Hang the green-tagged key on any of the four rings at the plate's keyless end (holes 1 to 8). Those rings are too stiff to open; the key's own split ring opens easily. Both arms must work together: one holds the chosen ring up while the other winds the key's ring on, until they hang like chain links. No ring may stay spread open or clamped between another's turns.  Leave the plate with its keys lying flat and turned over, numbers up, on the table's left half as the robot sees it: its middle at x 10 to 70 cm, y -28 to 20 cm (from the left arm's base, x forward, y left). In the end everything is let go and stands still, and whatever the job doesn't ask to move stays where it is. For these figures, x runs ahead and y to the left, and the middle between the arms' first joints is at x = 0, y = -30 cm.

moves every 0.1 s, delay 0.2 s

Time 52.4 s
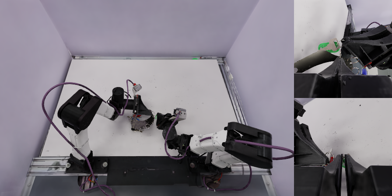C559 R516685337485517597586551505003 L506687338599512497511406467002

L505501488495501497500
L503501490495501499500
L502502491496501500500
L503503491496501501500
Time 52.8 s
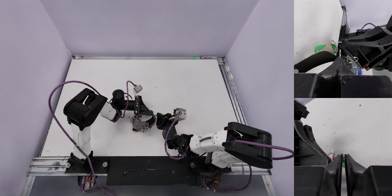C559 R516685337485517597586551505003 L508686337600507496506405470001

L502504491496501501500
L502504492497501501500
L501503495
L500502499
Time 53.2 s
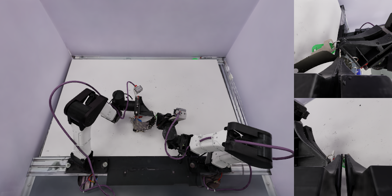C559 R516685337485517597586551505003 L508686336600507495505404471001

L500502500
L500502501
L500502501
L500502501
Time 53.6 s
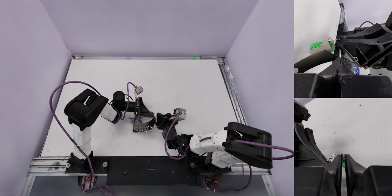C559 R516685337484517597586551505003 L508687335600507494505404473001

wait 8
L500500500497498501500
L501500499494496502500
L501500498491495502500
L502499497490494502500
L503497498489494502500
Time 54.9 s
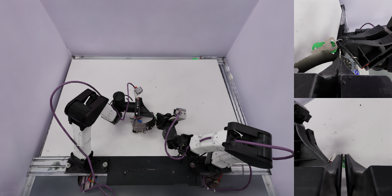C559 R516685337484517597586551505003 L508688335600508497507403475001

L503494498489493502500
L503492499493495501500
L502490500496497500500
L502489501
